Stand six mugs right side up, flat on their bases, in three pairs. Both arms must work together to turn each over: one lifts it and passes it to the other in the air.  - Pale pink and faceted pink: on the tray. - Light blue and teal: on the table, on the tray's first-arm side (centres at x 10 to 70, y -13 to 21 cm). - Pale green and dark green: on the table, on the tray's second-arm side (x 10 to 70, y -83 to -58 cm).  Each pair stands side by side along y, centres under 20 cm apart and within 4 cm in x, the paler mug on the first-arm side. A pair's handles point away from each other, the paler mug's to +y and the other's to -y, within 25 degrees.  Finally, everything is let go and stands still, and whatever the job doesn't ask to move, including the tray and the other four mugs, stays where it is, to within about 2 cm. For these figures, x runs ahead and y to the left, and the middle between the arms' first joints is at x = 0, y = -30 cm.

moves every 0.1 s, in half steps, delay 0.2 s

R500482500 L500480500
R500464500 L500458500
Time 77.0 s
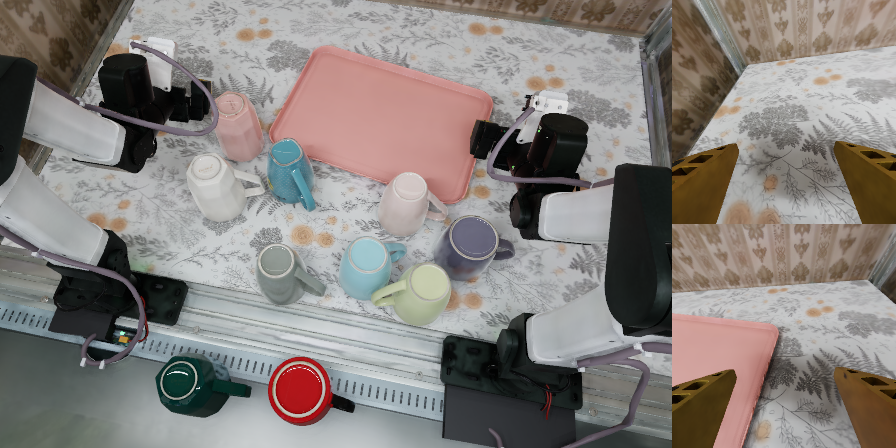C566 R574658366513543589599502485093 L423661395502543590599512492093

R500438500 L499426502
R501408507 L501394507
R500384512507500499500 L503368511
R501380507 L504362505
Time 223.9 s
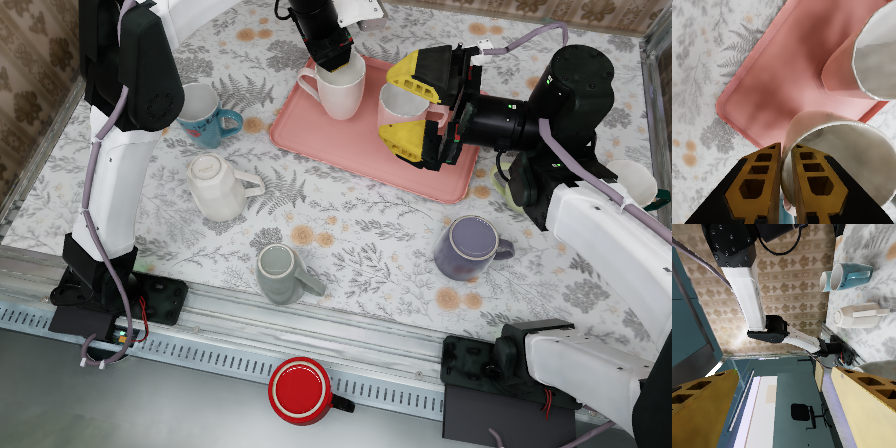C566 R511605335402502521502600498089 L497649390525596511536501407007

L490534485495506504494
L487536482493506505494
L485534481492506507494
L487528482493506505494
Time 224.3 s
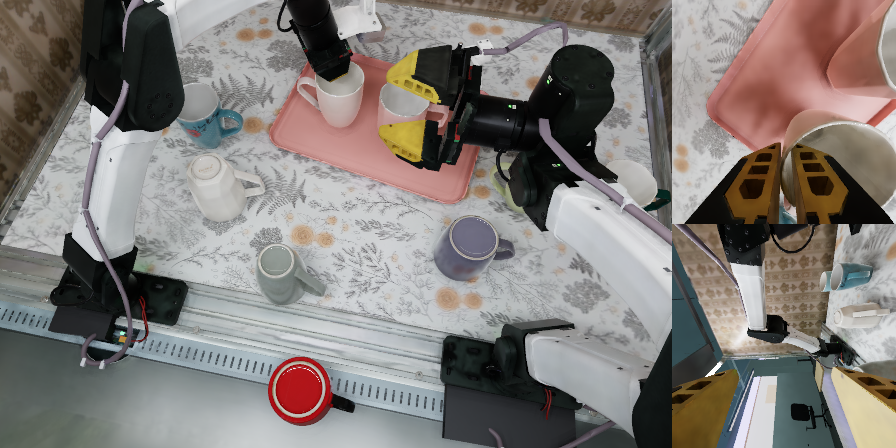C566 R511605335402502521502600498089 L497653391525596511536501407007

L487528482493506505494
L484534480492506507494
L484532480492506507494
L484526480492504507494
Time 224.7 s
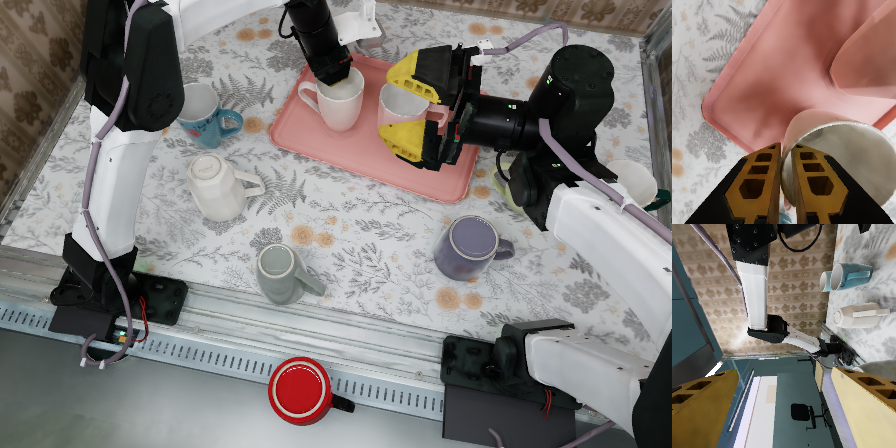C566 R511605335402502521502600498089 L497657391525596511536502407007

L484522480493504505494
L484518480492504507494
L485516478492504507494
L484512480492504507494
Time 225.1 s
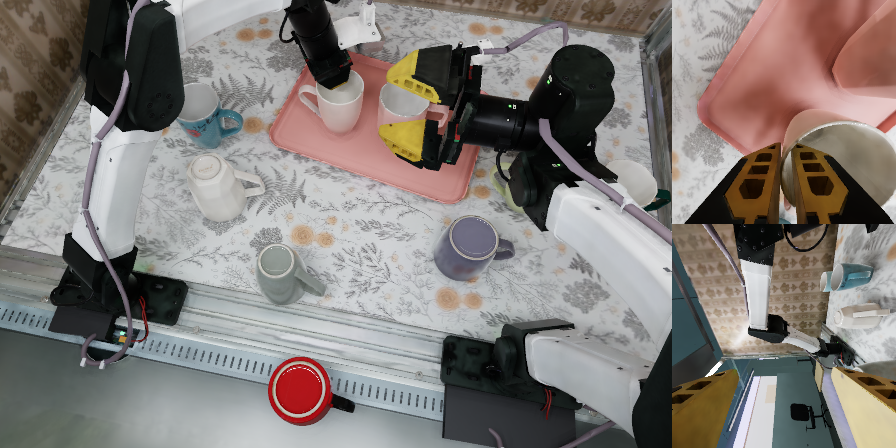C566 R511605335402502521502600499089 L497659391525596511535502407007

L484512480492504507494
L484512480492504507494
L484510480492504507494
L484510480492504507494
L485510481493504505494
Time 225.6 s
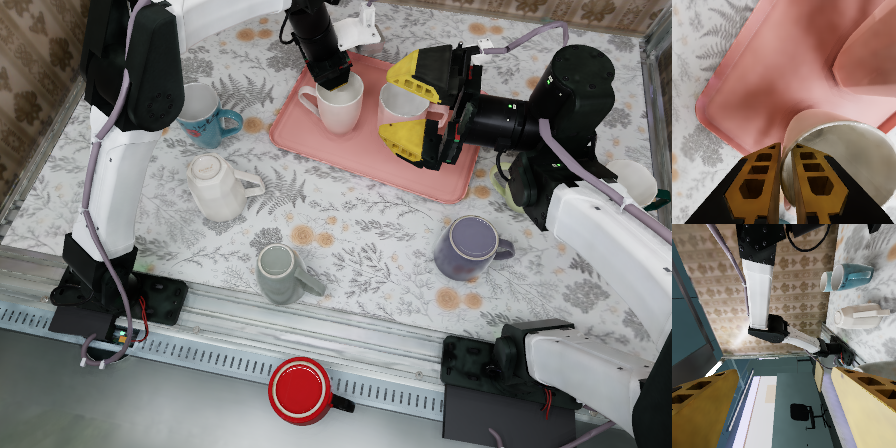C566 R511605335402502521502600499089 L497659391525596511535502406007

L486510483493502505494
L488510484493500505494
L491508488494500503494
L491508488494500503494
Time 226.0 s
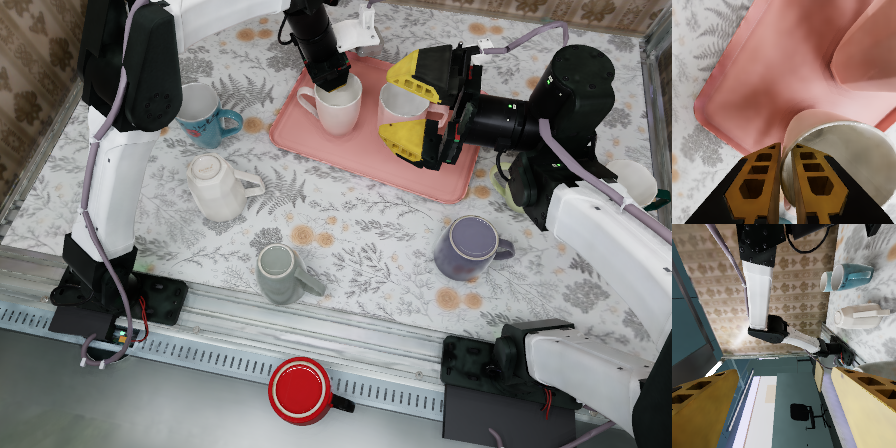C566 R511605335402502521502600499089 L497659390525596511533502406007

L491508488494500503494
L491508491494500503494
L493508492494498503494
L493508492494498503494
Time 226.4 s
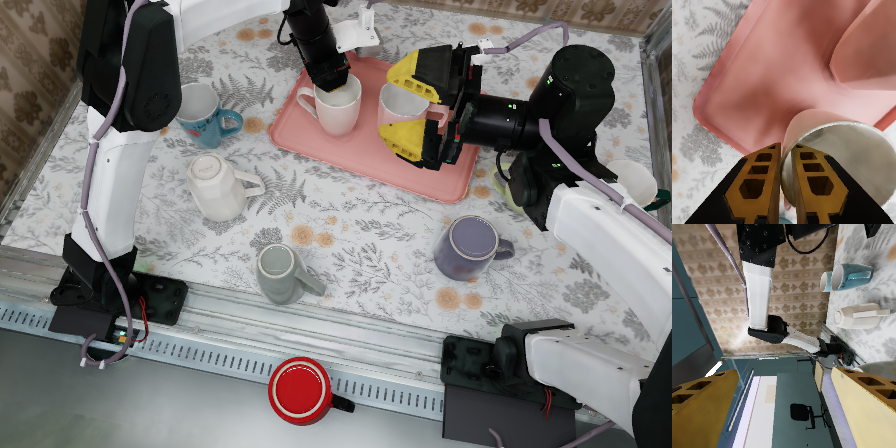C566 R511605335402502521502600499089 L497659390525596510533502406007

L494508494
L494506494
L495506493
L497506494
L497506494
L496506495
L496506498
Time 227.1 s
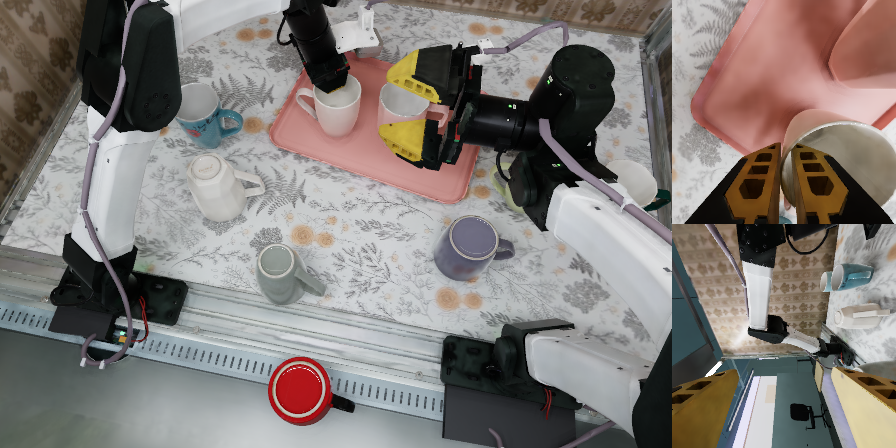C566 R511605335402502521502600499089 L496659389524597509533501406007

L500506500
L501506503
L503506504
L503506504
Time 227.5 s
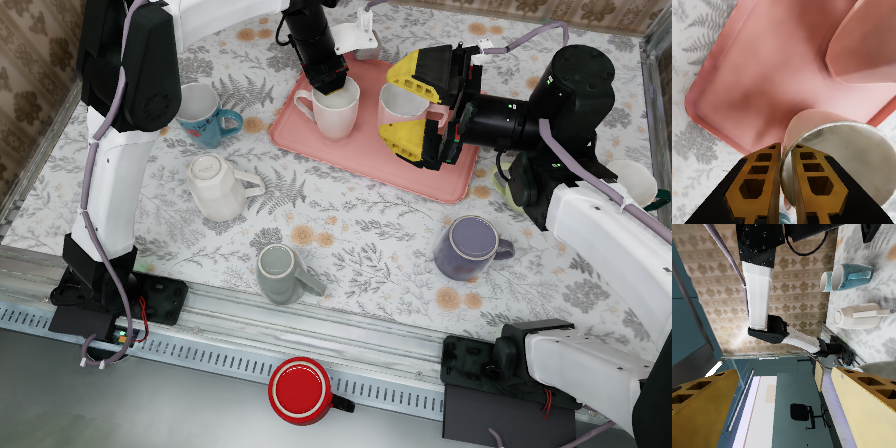C566 R511605335402502521502600499089 L496659388524597507533499406007

L503506504
L502504505
L502504505
L503504504
L503504504
L503504504502500501540
L502504505502500501540
L506500510504500497527
L514482521512500491500
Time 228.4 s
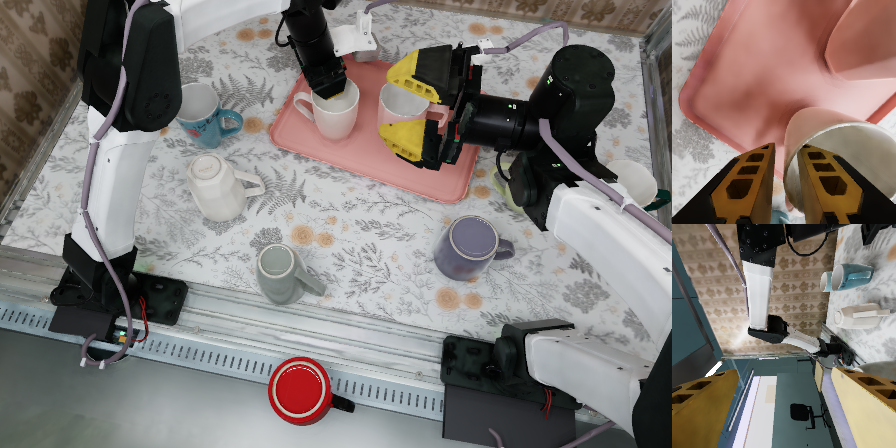C566 R511605335402502521502600499089 L494661387521598504533497406032

L517474523515500490500
L518474521515500490500
L515476518512500491500
L510476515511500492500
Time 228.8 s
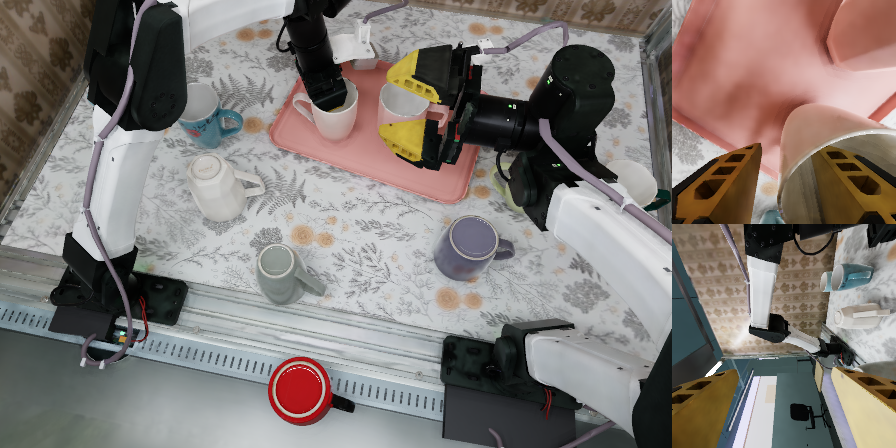C566 R511605335402502521502600499089 L494663386519598502533495406045

L508460511507500495500
L504442509506500497500
L503418506506500497500
L502398505506500497500
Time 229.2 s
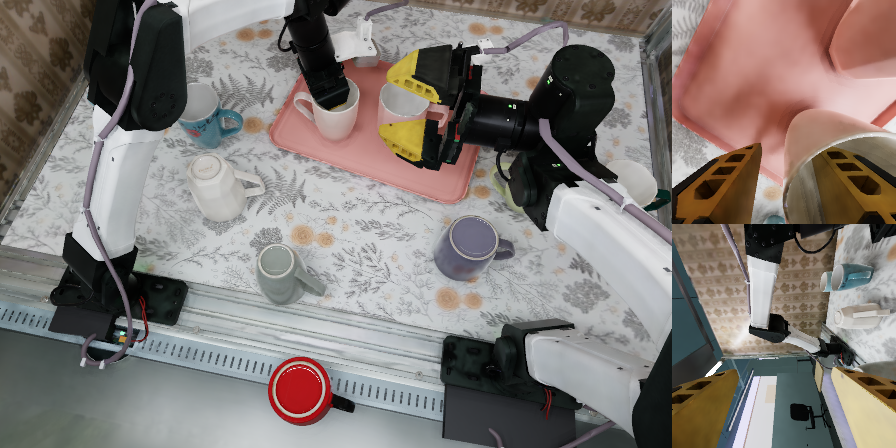C566 R511605335402502521502600499089 L495662388521598505533497406045

L495386497
L490380490
L485398485494500506500
L481436481490500510500
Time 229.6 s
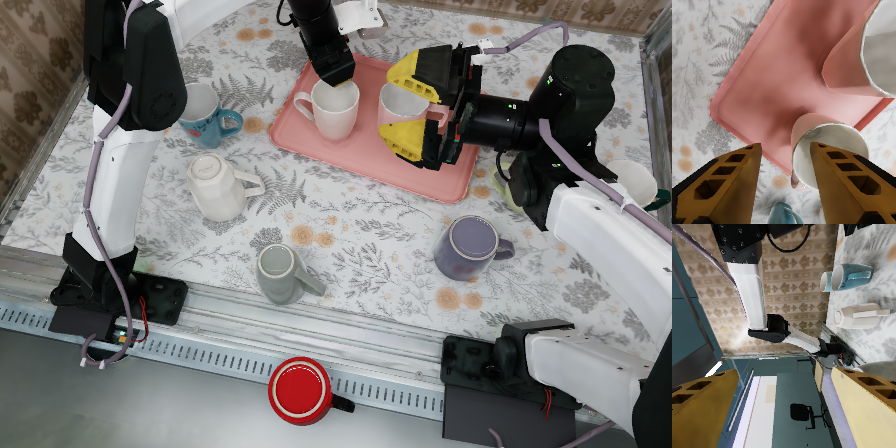C566 R511605335402502521502600499089 L498647391526596511533501406045

L478502474481500517500
L474544472477500522500
L478550474478500520500
L486536483485500515500
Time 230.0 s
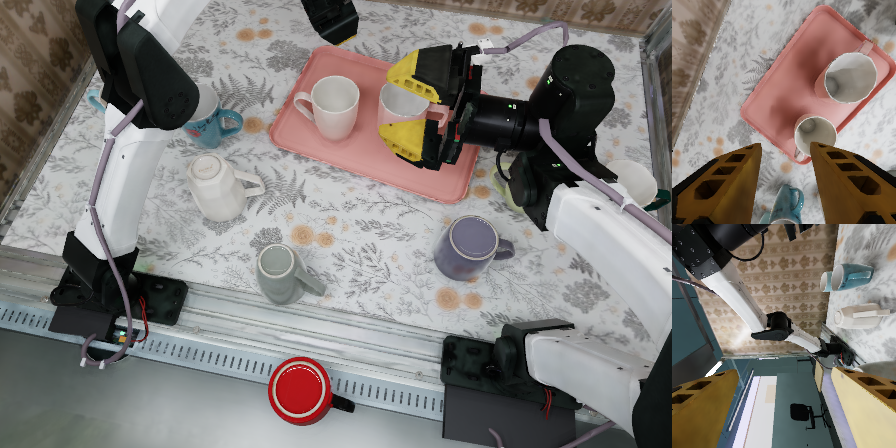C566 R511605335402502521502600499089 L499629392531594517534506406045

L493526492491500509500
L494524494493500508500
L496522495493500508500
L497520496494500506500
